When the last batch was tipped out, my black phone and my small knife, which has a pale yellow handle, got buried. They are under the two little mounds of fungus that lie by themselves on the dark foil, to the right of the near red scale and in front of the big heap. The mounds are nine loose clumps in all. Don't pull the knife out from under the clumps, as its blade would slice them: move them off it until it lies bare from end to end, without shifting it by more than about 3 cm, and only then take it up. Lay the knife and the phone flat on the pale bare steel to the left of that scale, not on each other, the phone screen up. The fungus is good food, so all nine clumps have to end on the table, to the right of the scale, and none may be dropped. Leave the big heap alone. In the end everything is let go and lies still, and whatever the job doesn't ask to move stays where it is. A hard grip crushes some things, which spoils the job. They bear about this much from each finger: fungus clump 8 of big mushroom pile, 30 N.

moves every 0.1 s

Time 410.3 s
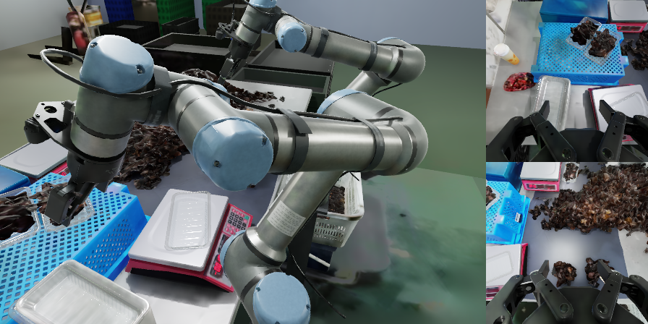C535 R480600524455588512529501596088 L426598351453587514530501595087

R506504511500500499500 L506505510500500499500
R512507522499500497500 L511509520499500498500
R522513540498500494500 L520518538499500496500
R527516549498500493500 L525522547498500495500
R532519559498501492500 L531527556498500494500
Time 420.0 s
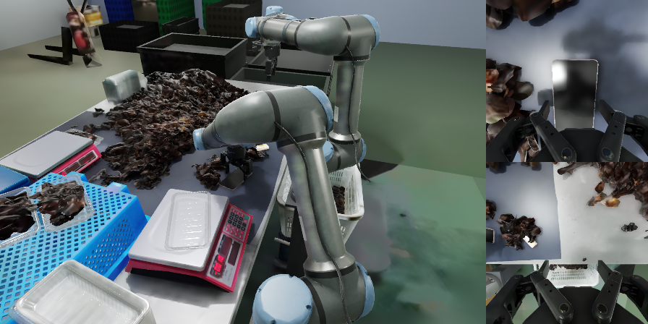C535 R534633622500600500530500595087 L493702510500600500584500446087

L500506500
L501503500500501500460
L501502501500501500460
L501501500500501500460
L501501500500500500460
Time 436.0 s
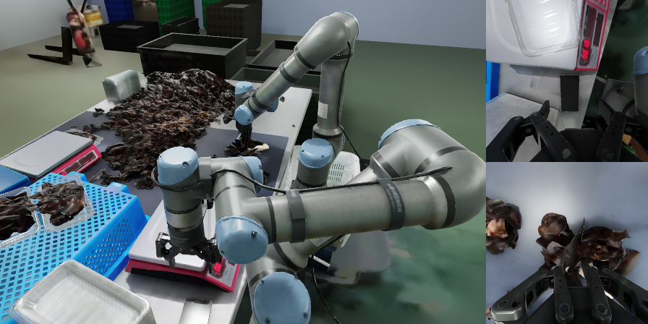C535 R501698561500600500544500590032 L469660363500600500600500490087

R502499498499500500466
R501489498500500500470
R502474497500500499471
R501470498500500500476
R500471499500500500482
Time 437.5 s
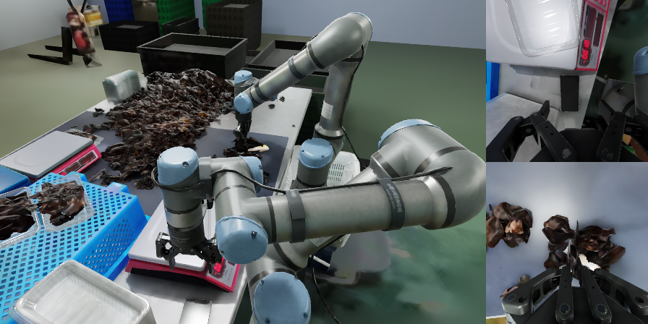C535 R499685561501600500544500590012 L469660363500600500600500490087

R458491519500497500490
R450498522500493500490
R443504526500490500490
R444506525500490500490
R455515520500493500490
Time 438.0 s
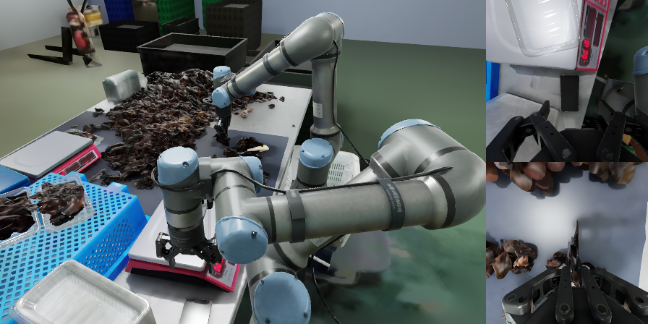C535 R475685572500600500534500594012 L469660363500600500600500490087

R466522515500495500490
R484525508
R493523503
R500519500
R501518499
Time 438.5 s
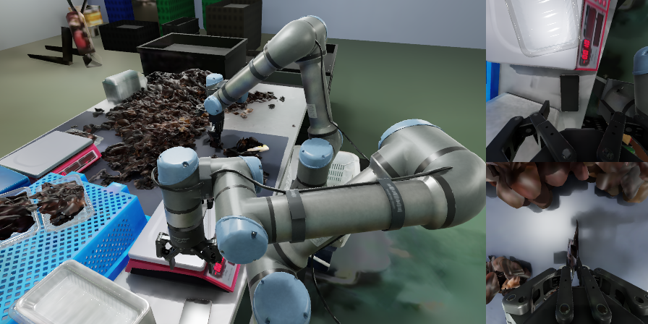C535 R469695575500600500531500595012 L469660363500600500600500490087

R501510500500500500514
R502505499500500500509
R503502499499500499529
R502501499499500499520
R501492500500500500526
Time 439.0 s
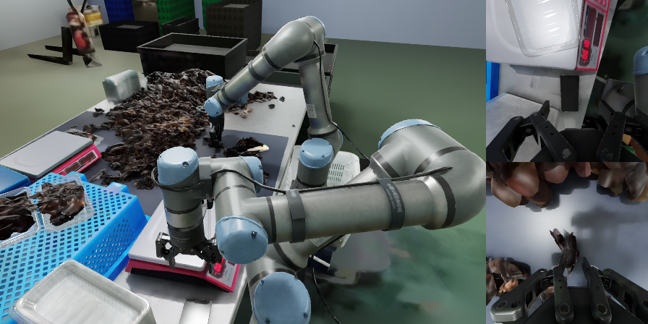C535 R469696575500600500530500595039 L469660363500600500600500490087

R501485500500500500513
R506467498500500500509
R510455496
R529462489500500500513
R544478483500500500512
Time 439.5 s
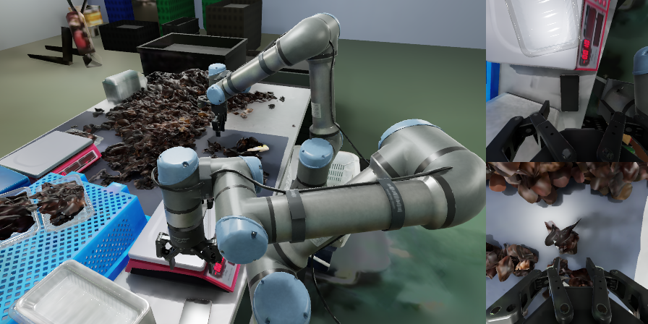C535 R475682572500600500530500595057 L469660363500600500600500490087

R557493477500500500521
R557496477500500500511
R556498477500500500524
R554498478500500500515
R544498482500500500513
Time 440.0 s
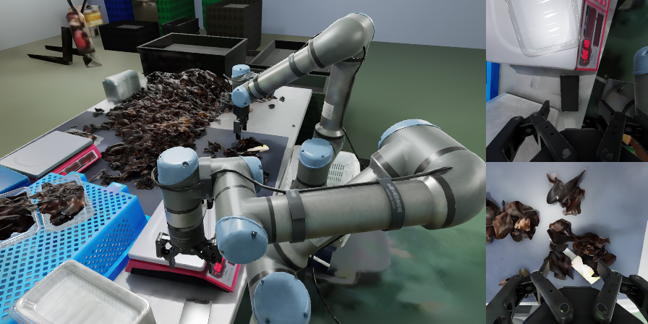C535 R500680561500600500530500595087 L469660363500600500600500490087

R534499486
R517500493
R508500497
hold
hold
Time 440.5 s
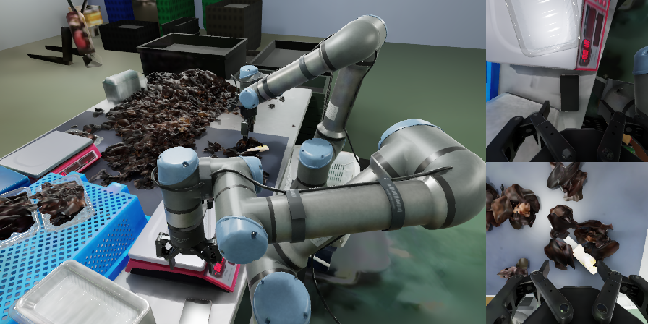C535 R506680559500600500530500595087 L469660363500600500600500490087

R504504502500516500489
R507507504500531500489
R508510505500543500479
R508510505500542500490
R508510505500543500479
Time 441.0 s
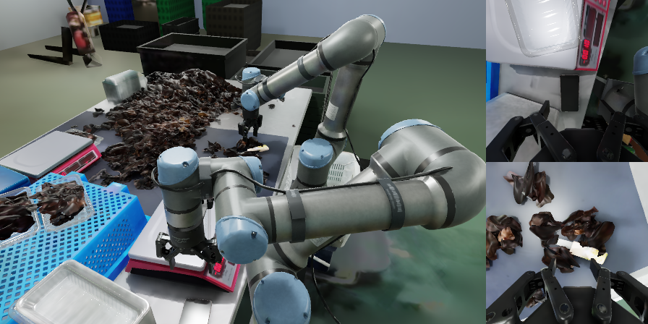C535 R509683561500600500573500568065 L469660363500600500600500490087

R509510505500542500489
R508510505500542500479
R508510505500542500489
R507510504500543500478
R506509503500543500488
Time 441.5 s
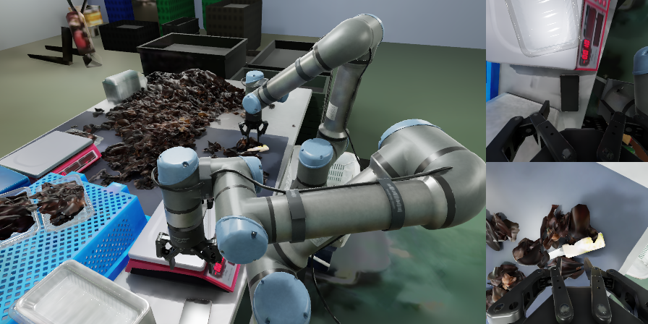C535 R512687563499600500600501506038 L469660363500600500600500490087

R505517503500527500488
R505524503500512500500
R504526502
R502522500
R502516506
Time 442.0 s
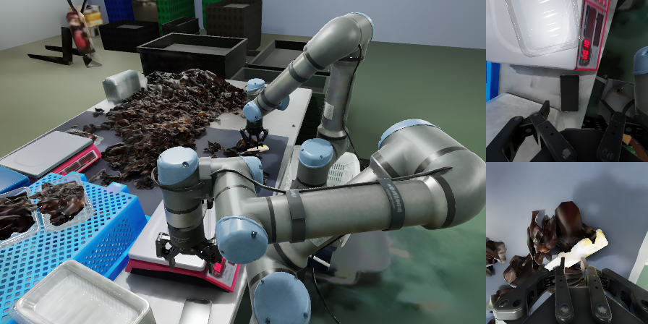C535 R513697564499600500599501489032 L469660363500600500600500490087

R503512512
R504506523
R503502528
R504500532
R504500531
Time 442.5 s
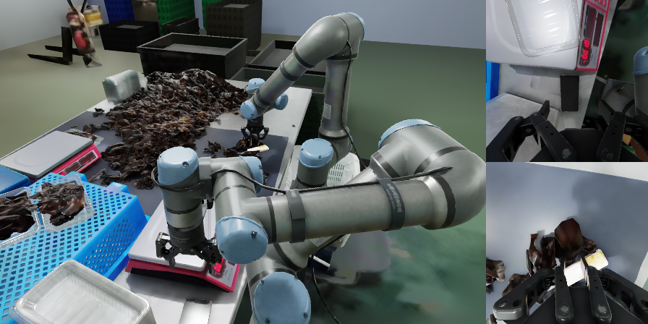C535 R514699575499600500599501489032 L469660363500600500600500490087

R504504526
R503508521
R503508520
R503505523
R503497517
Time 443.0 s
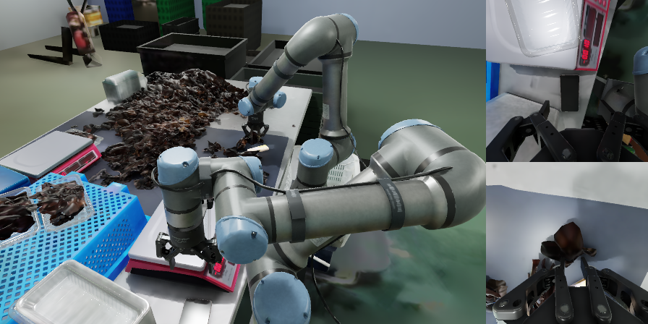C535 R515700585499600500599501489032 L469660363500600500600500490087

R503492508
R502478497
R500466492
R492467473500499500500
R486477457500498500500
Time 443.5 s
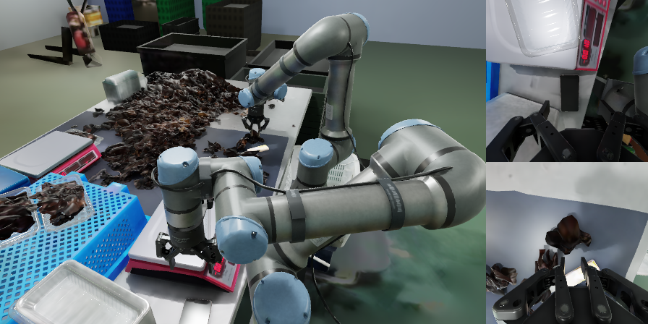C535 R514690580500600500599500489032 L469660363500600500600500490087

R482493445500497500500
R482502446500497500500
R488515465
R494521483
R500523498
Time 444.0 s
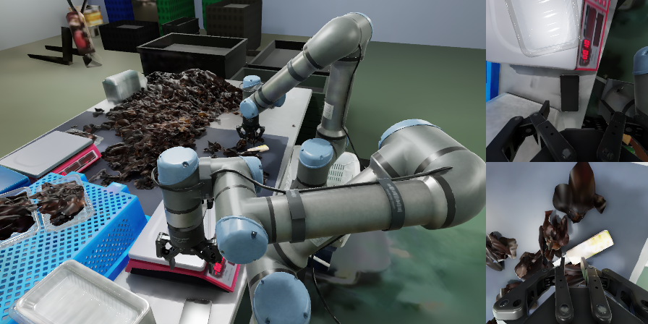C535 R509694564499600500600501492032 L469660363500600500600500490087

R500521498
R500515492
R500510483
R499504477
R499502476
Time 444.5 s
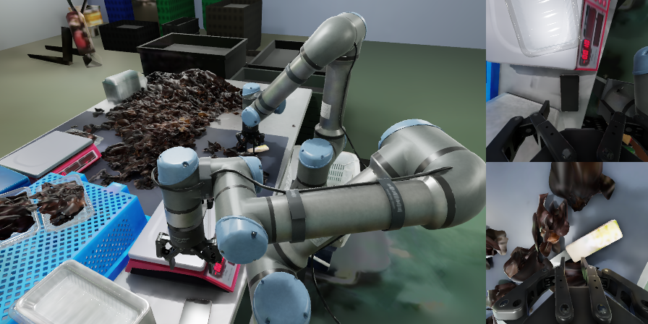C535 R508699558500600500600500492032 L469660363500600500600500490087

R499503477
R499504477
R499506479
R499506479
R500500487
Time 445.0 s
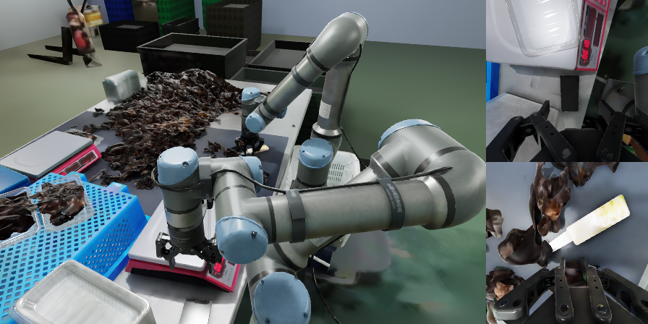C535 R507700549499600500600501492032 L469660363500600500600500490087

R502493493
R502477503
R500466509
R493462507500497500516
R488468501500495500516
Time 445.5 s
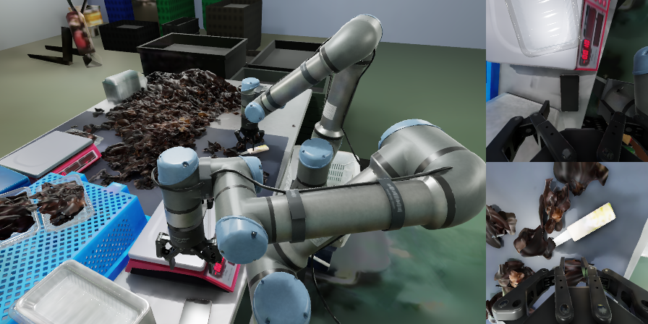C535 R506689550500600500600500494039 L469660363500600500600500490087

R481475495500492500536
R478481494500492500523
R478485492500492500538
R479486493500492500524
R487492495500495500519
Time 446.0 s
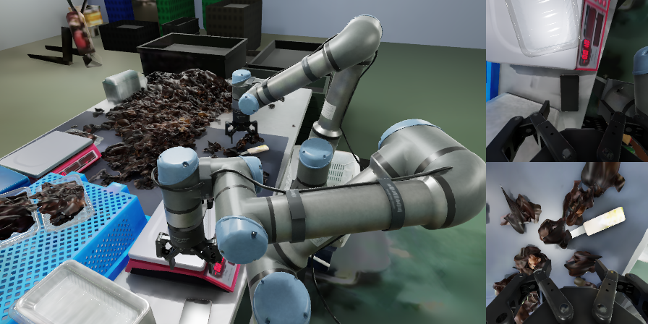C535 R497681547500600500600500506084 L469660363500600500600500490087

R494496498500498500507
hold
hold
hold
R507505511500489500483
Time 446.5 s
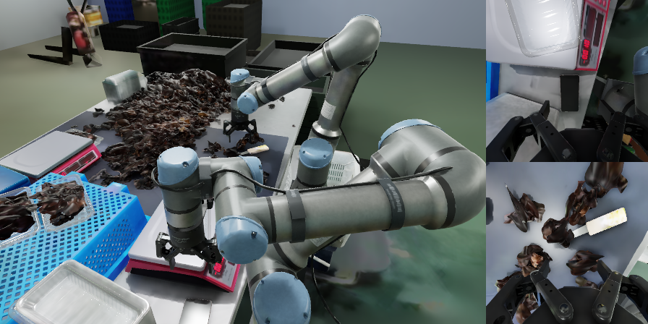C535 R497680547500600500600500508087 L469660363500600500600500490087

R514510523500478500483
R521516535500468500462
R523517537500466500478
R522519536500467500463
R519521532500470500480
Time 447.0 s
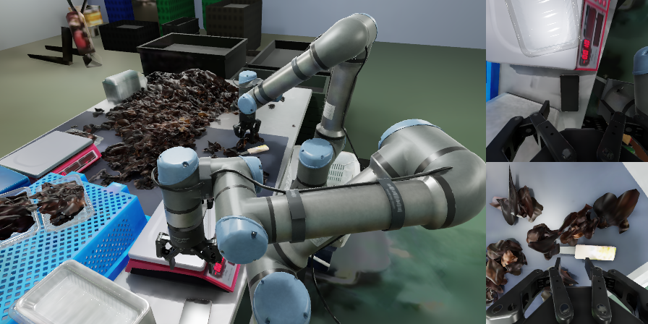C535 R506687562500600500584500554040 L469660363500600500600500490087

R511524519500483500485
R505525508500493500500
R501523501
R501521500
R495514508
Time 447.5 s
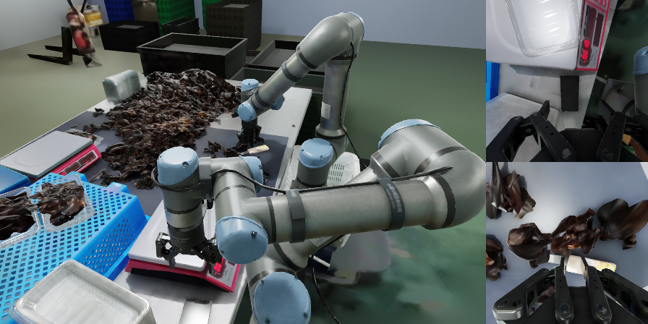C535 R507698566500600500578500563032 L469660363500600500600500490087

R489509515
R486506519
R488508516
R487507517
R485504519
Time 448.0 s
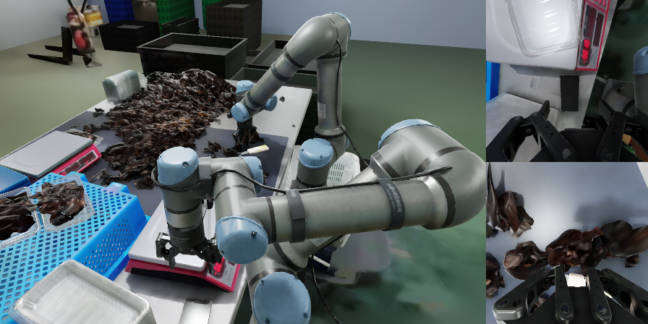C535 R501701573500600500578500563032 L469660363500600500600500490087

R483501523
R482501524
R485498521
R488495516
R498483504
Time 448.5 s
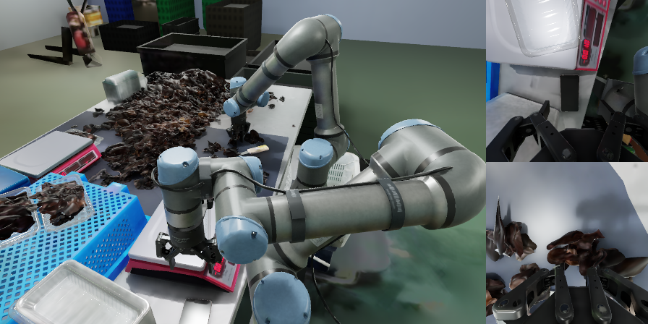C535 R494699582500600500578500563032 L469660363500600500600500490087

R505473495
R505466477500506500492
R500467465500511500492
R492480450500518500492
R490493443500521501500
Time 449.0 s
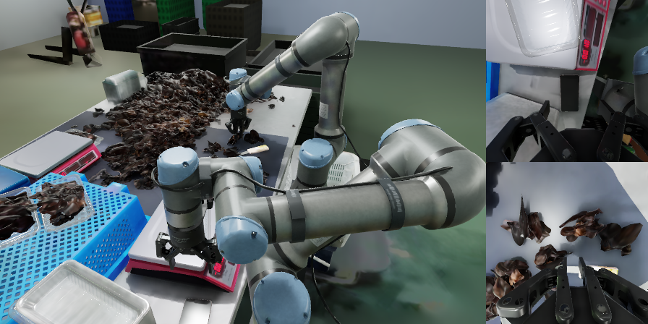C535 R494687568500600500587500550024 L469660363500600500600500490087

R487503437500523500500
R487502437500523500500
R489511450500518500500
R493520463500514500500
R497524483500507500500
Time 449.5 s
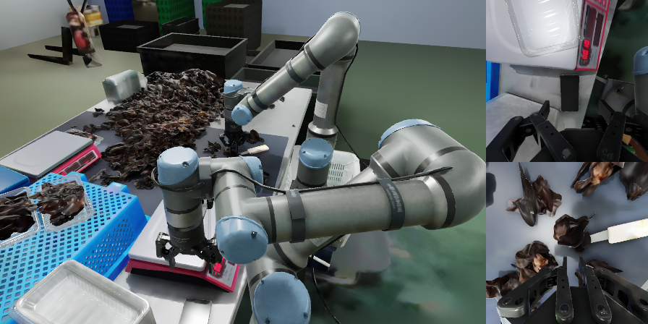C535 R489692545500600500598501522024 L469660363500600500600500490087

R499522493
R500520502
R500519503
R498511514 L504500514501502499493
R496504524 L507500527502504499493
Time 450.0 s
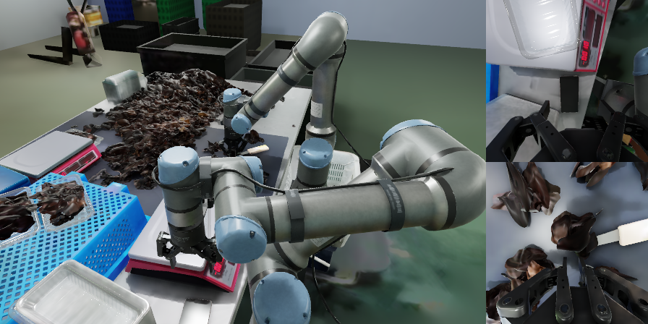C535 R488700547500600500598500521024 L470660366501600500599500489084

R494499532 L512499550503507499493
R494500531 L514499561504509499500
R494501530 L518499573505511498500
R494502529 L519500575505511498500
R495503525 L520500577505511498490
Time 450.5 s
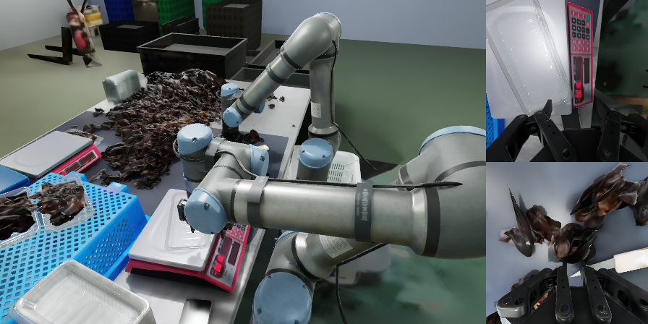C535 R485700560500600500598500521024 L477660396503600507596498474079

R496505522 L519500577505512498490
R498500517 L519499577505512497490
R498495514 L519500577505512498500
R501482503 L520500577505511498500
R502471494 L520500577505511498500
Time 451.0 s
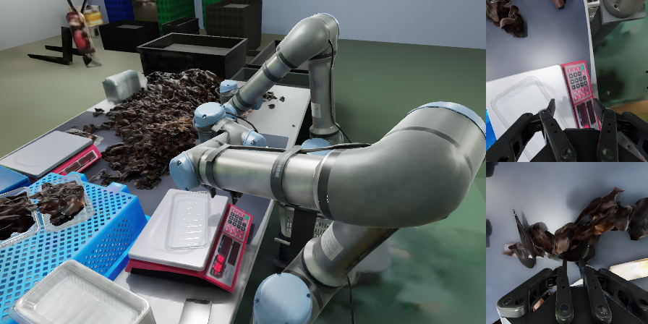C535 R484697566500600500598500521024 L486660431509599514590498456070

R510456501501495500505 L519500577505511497492
R517450513501490500505 L519501577505512498492
R529449534500482500514 L519503577505512498492
R536453544500479500510 L519504577505512498500
R540456552500476501518 L519506577505511497500
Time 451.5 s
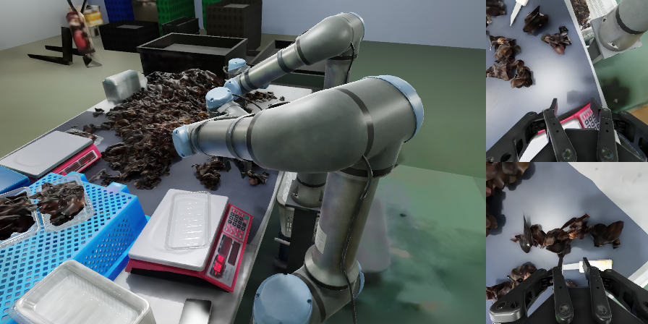C535 R495676577500600500591500543038 L495661467515597519580499440062

R540456551500476501510 L519508577504511497500
R540456552500476500519 L519510577504510497500
R539456551500476500510 L518511576503510497500
R540457551500476500519 L518513576503509497500
R540457551500476500510 L518515575502509497500
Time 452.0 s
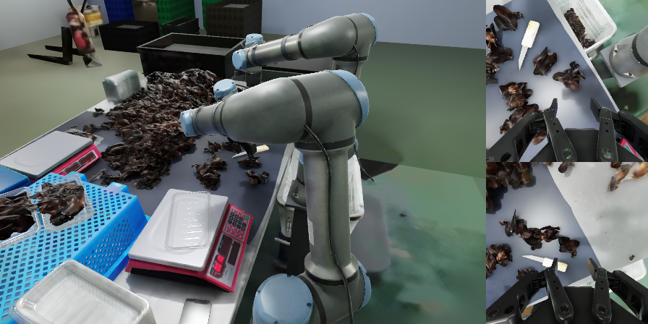C535 R514655600499600500568501574063 L503666502523595521569499428062

R540457551500476500518 L519517575502509496500
R540458551500476500509 L519518574503510496500
R538461548500477500520 L518518575503510496500
R536463545500479500512 L518518574503509497500
R527472534500484500510 L518518575502509497500
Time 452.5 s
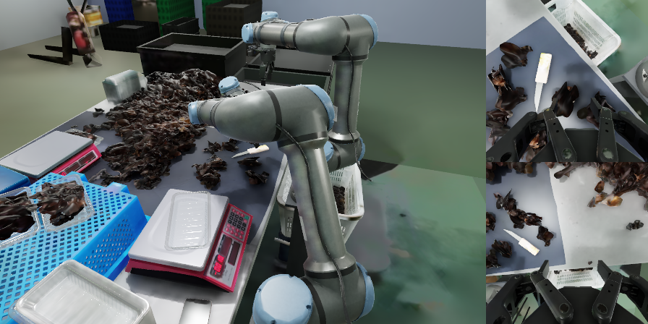C535 R530637622499600500537500593087 L512673537532592521558499418062

R520479525500489500500 L518519574502509497500
R509491511500495500500 L517518570502509497500
R505496505 L516517564502508497500
R501501500 L512513548502507497500
L509510535501505498500
